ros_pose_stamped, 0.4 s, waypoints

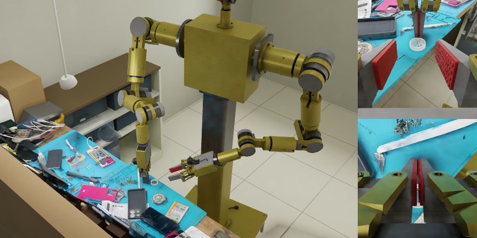R 407 -146 19, -1 1 -100, -93 -37 1, 1. L 357 -38 65, 43 -80 -42, -88 -47 -1, 44. Base. Camera 1494 696 1283, -70 -43 -56, -52 85 0
right_pose: {position: {x: 0.4074, y: -0.1459, z: 0.0194}, orientation: {x: 0.827, y: -0.562, z: -0.007, w: 0.001}}
right_gripper: {position: 0.0013}
left_pose: {position: {x: 0.3566, y: -0.0382, z: 0.0653}, orientation: {x: 0.723, y: -0.435, z: 0.462, w: 0.272}}
left_gripper: {position: 0.0439}
base: {forward: 0.0000, left: 0.0000, turn_left: 0.000}

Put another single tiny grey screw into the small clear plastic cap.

right_pose: {position: {x: 0.4037, y: -0.1444, z: 0.0305}, orientation: {x: 0.827, y: -0.562, z: -0.007, w: 0.004}}
right_gripper: {position: 0.0027}
left_pose: {position: {x: 0.3566, y: -0.0381, z: 0.0653}, orientation: {x: 0.723, y: -0.436, z: 0.462, w: 0.272}}
left_gripper: {position: 0.0455}
